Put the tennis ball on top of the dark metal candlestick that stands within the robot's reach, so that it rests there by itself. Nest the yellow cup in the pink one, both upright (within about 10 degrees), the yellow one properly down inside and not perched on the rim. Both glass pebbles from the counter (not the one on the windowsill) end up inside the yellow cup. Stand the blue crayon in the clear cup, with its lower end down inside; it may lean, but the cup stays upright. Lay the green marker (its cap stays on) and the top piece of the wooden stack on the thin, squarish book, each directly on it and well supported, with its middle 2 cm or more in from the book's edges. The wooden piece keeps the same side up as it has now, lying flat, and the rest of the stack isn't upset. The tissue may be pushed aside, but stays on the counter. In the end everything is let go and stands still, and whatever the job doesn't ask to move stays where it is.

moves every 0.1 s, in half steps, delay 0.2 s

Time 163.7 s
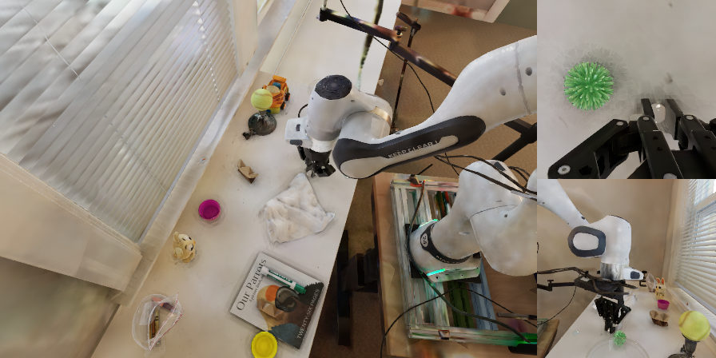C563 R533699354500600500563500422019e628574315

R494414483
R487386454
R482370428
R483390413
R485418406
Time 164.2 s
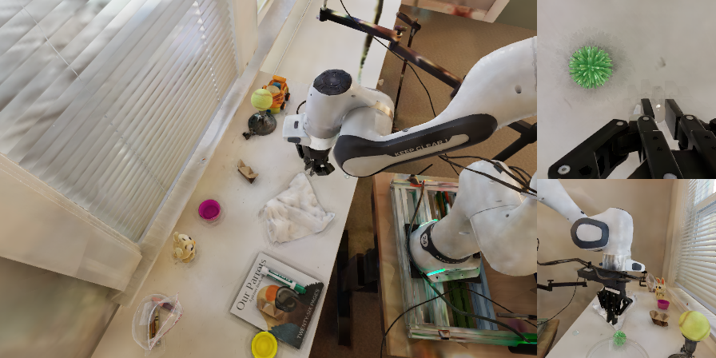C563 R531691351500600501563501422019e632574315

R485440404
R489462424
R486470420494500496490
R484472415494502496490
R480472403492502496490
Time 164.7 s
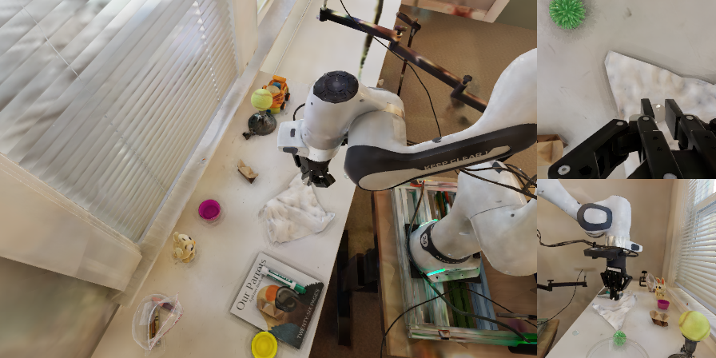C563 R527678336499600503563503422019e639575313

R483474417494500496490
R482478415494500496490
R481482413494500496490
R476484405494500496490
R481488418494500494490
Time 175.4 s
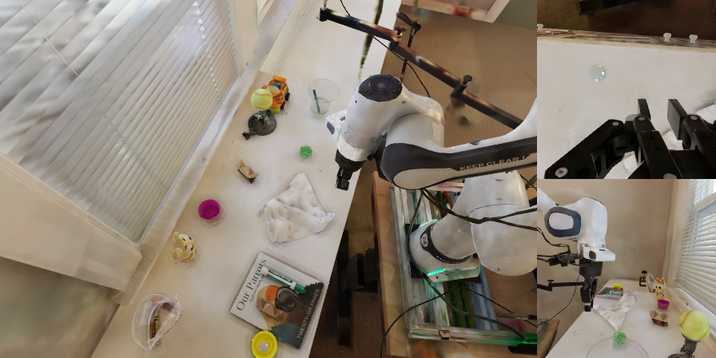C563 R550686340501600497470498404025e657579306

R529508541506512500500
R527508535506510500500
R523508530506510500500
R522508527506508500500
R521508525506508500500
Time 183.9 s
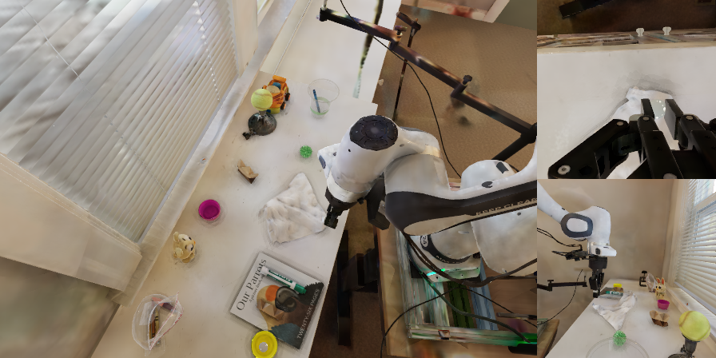C563 R540684312500600498461498408019e653578306

R451498441504506499490
R447500438504506499490
R441500425504506501490
R450502439504504501490
R447504436
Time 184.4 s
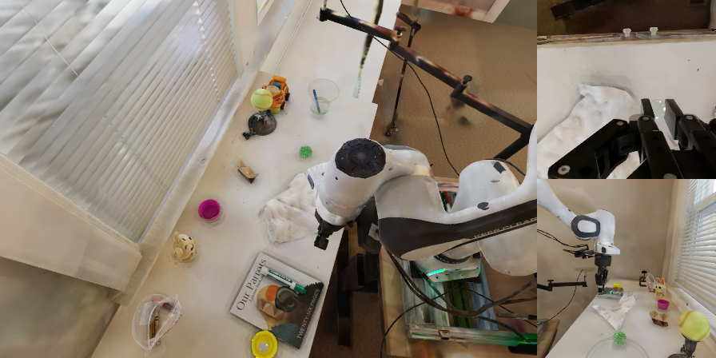C563 R534683301501600498461499408019e646576306

R442504433503506501490
R437504424501506502490
R444506439501506502490
R442508435501506502490
R438508430503506503490
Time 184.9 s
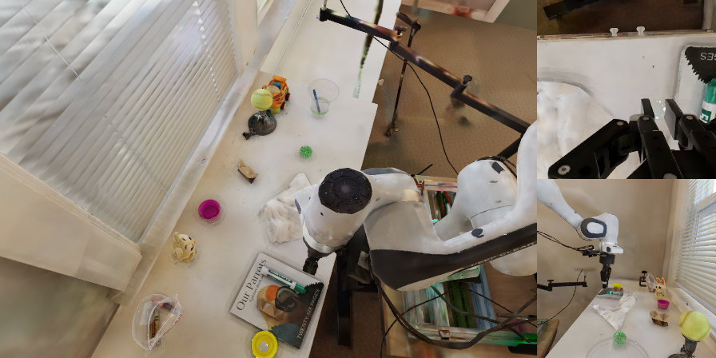C563 R526682286502600499461500408019e637574304

R435508419503506503490
R444508432501506504490
R443510431501506504490
R440510429501506502490
R435510419501506502490
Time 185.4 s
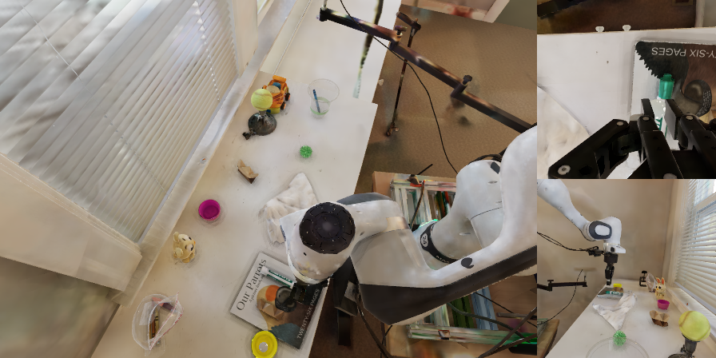C563 R520682275502600499461500408019e628574302

R444510434
R441512431
R440514429503504503490
R435512420503504503490
R445512436503504503490
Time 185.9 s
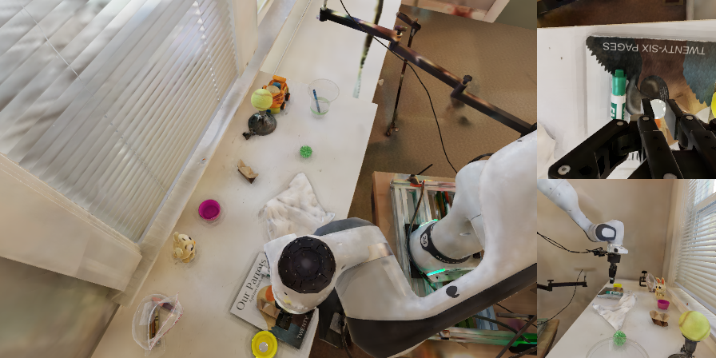C563 R513682263502600498461499408019e618574300

R445516436503504503490
R445518443503504503490
R447518444505504503490
R451518447503504503490
R455516454503504503490
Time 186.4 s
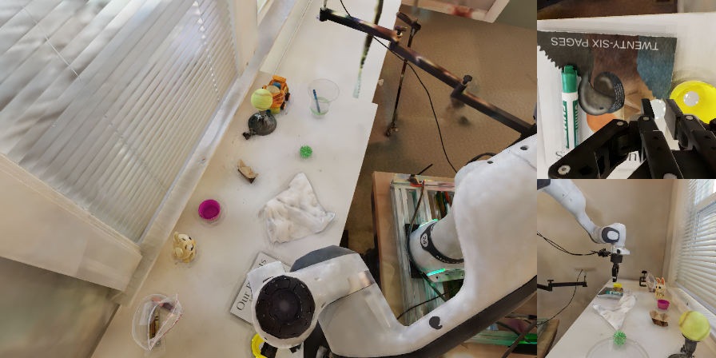C563 R506684251502600498461499408019e609576297

R463512466503506503490
R469516477503506503490
R475518483505504503490
R478520486505504503490
R479522488503504503490
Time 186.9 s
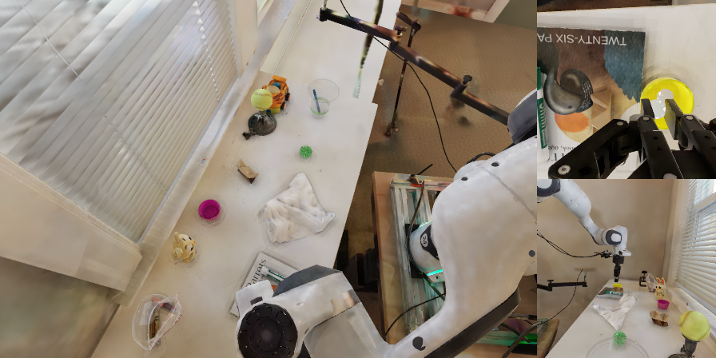C563 R502686244502600498460499408019e602578295

R481522487504504505490
R479522488504504505490
R479518488502504506490
R479514488502504506490
R480510492502504506490
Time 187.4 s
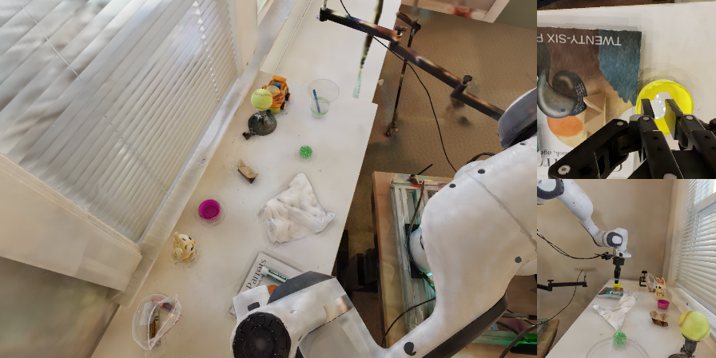C563 R501689243504600499460501408019e599579295

R480506492502504506490
R483506493503504508490
R483506493503504508490
R487506494502502506490
R491506497
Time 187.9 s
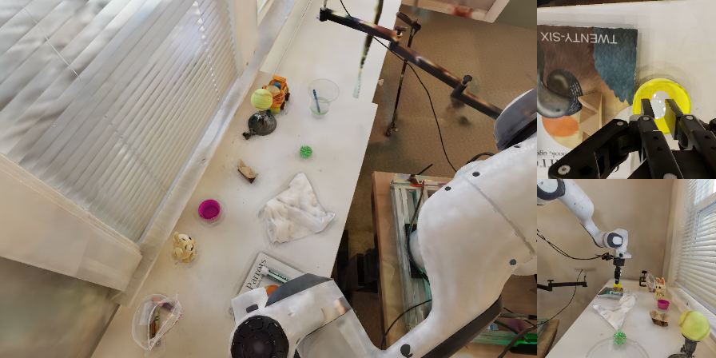C563 R500689242502600499460500408019e598579294

R494502500
R496500501
hold
hold
hold
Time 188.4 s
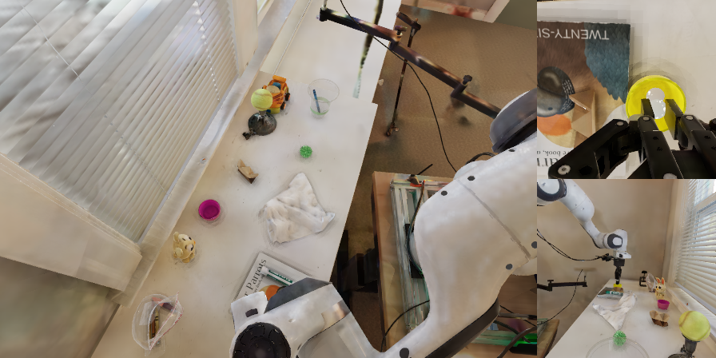C563 R498690241501600500459500409019e597580294

hold
hold
R501500502500500500540
R501498502500500500540
R501498502500500500540
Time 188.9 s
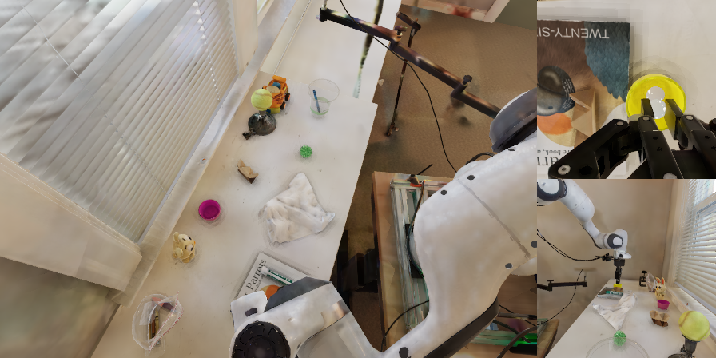C563 R498690241500600500459500409019e597580294

R503498501500500500540
R503498501500500500538
R503498501500500500529
R503498501500500500519
R503498501500500500510
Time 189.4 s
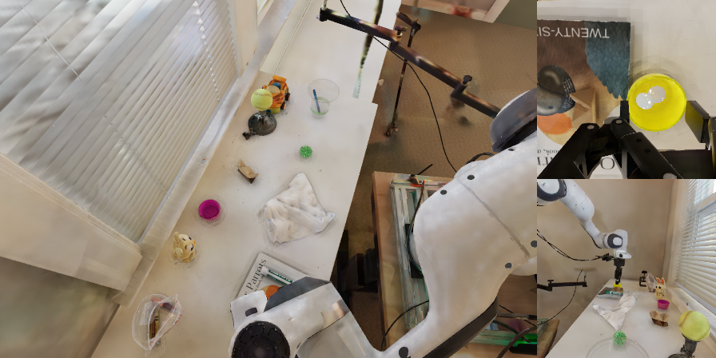C563 R498690241500600500459500409061e597580294

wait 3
R502506499
R504512499
R504516499
R504522499
R503528497
R503528497
R501524496
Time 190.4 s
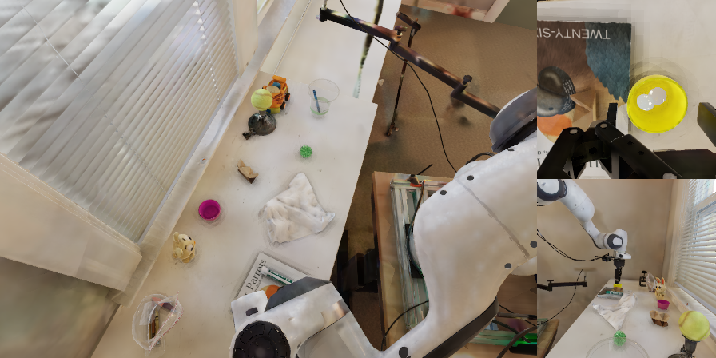C563 R499691241501600500459500409076e597580294

R501520496
R499516496
R499514498
R499512498
R499512498
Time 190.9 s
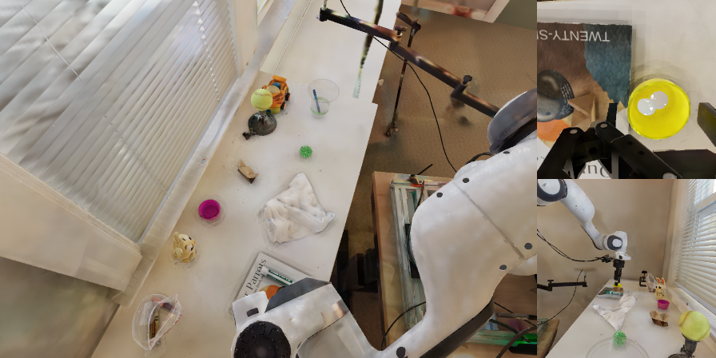C563 R499693241501600500459500409076e596580294

R499512498
R501508497
R501504497
hold
hold
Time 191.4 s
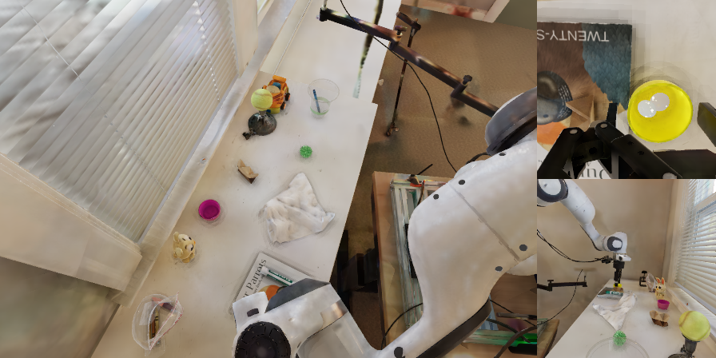C563 R499694241501600500459500409076e595580294

hold
R500498500500500500460
R498498501500500500460
R499498503500500500460
R499498503500500500460
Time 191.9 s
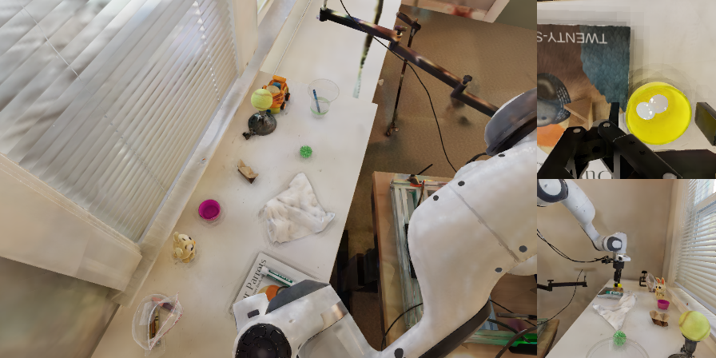C563 R499694241501600500459500409067e595580294

R499498503500500500460
R499498503500500500460
R496470508500500500460
R492442515
R481418542
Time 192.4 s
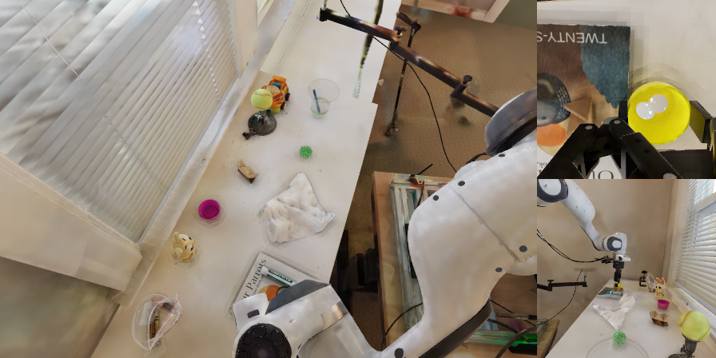C563 R499694241500600500459500409059e596580294

R474402568
R472410585
R471426590498496494490
R474442585497496492490
R486462558496496493490
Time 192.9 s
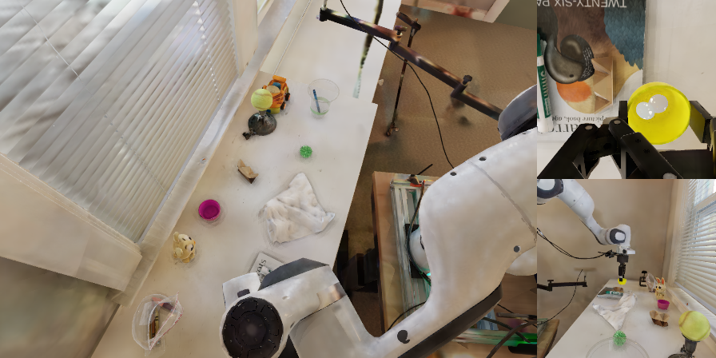C563 R493682250498600501458500409059e599579296

R482470554496496493490
R481472557496496493490
R477468569496496493490
R481472555496496495490
R477474558496496495490
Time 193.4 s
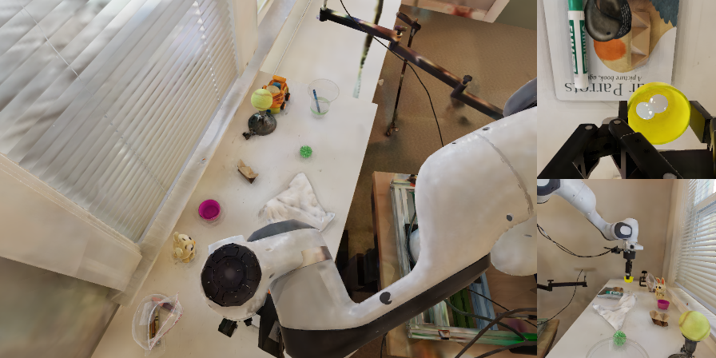C563 R487676264498600502457501410059e600578299

R476478561496496493490
R471478571496496493490
R473484558494496494490
R469488559494496494490
R467492560494496494490
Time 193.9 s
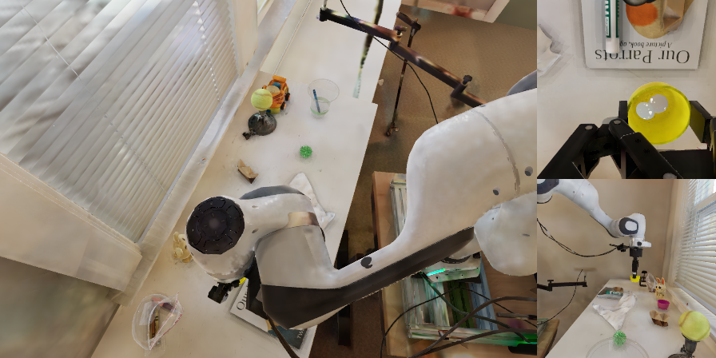C563 R482671278498600502457501410059e599578301

R462494568494494494490
R467494553494494494490
R467498558494496494490
R463500561494496494490
R460502568494496494490
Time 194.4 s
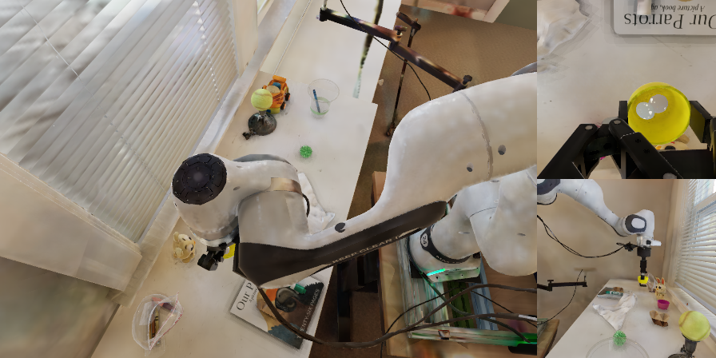C563 R476670292498600502457501410059e595580303

R468502555494496494490
R464508556494496494490
R463512559494494494490
R459516567494494494490
R465514554494496494490
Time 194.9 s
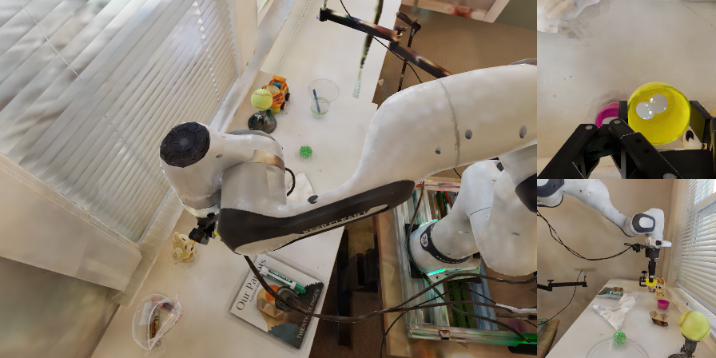C563 R470671306498600503457502410059e590582306

R467522547492496494490
R470526537492496496490
R473528532492494496490
R474528530492494496490
R475522521493496498490
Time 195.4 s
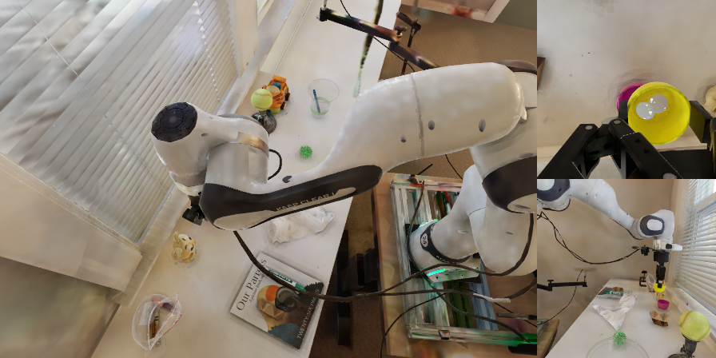C563 R466675317500600503457502410059e584585308

R479520513493496498490
R483520506494496500490
R484520501494496500490
R485520501494496500490
R485520501494496500490
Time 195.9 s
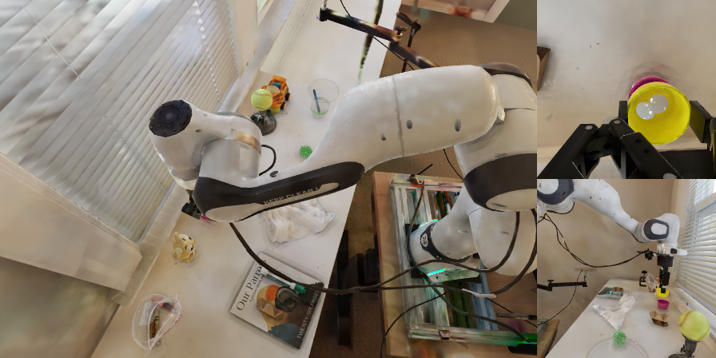C563 R464679321501600503457503410059e581588310

R486520503494496500490
R486516503494496502490
R487512500494496502490
R489506499494496502490
R491504497494496500490
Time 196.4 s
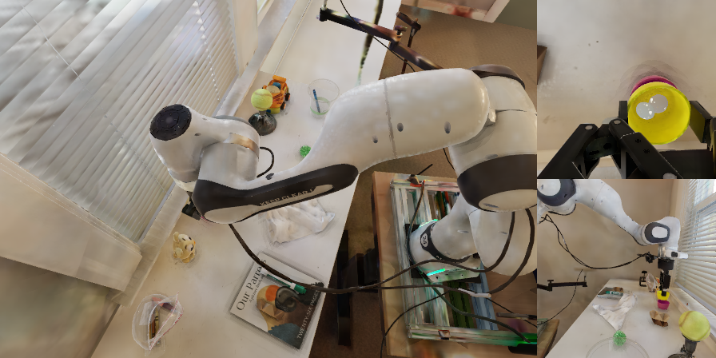C563 R463682322501600503457503410059e579588310

R491502497494496500490
R491502499494496500490
R493502498
R496502499
hold
